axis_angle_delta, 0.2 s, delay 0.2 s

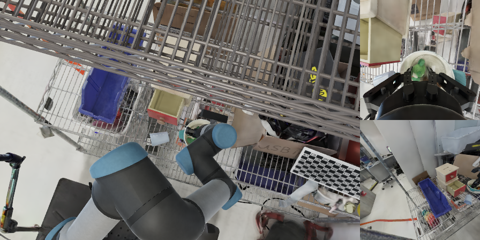R 561 -106 28, 14 31 -94, 13 -95 -29, 40. Camera 241 -146 1362, 25 9 -96, 32 -95 0

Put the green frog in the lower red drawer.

position: -0.1 0.1 -0.1; rotation: 0.30 0.95 -0.01 0.2; gripper: 0.0
